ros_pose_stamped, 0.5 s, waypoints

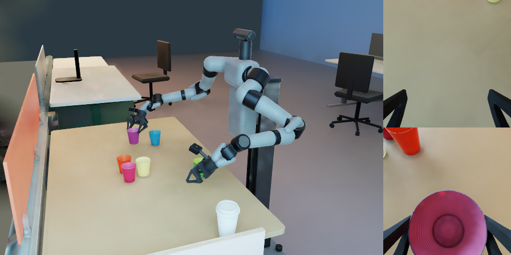R 553 -371 136, 54 55 -64, 71 -70 -1, 76. L 410 340 171, 53 -53 -67, -71 -71 0, 89. Base. Camera 817 1577 863, -29 -89 -34, -95 31 0
right_pose: {position: {x: 0.5527, y: -0.3706, z: 0.1364}, orientation: {x: -0.837, y: -0.347, z: -0.389, w: 0.167}}
right_gripper: {position: 0.0756}
left_pose: {position: {x: 0.4096, y: 0.3402, z: 0.1712}, orientation: {x: 0.844, y: -0.348, z: 0.377, w: 0.158}}
left_gripper: {position: 0.0892}
base: {forward: 0.0000, left: 0.0000, turn_left: 0.000}

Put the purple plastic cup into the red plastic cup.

right_pose: {position: {x: 0.5834, y: -0.2755, z: 0.1764}, orientation: {x: -0.838, y: -0.345, z: -0.387, w: 0.169}}
right_gripper: {position: 0.0694}
left_pose: {position: {x: 0.4098, y: 0.3398, z: 0.1709}, orientation: {x: 0.845, y: -0.346, z: 0.376, w: 0.158}}
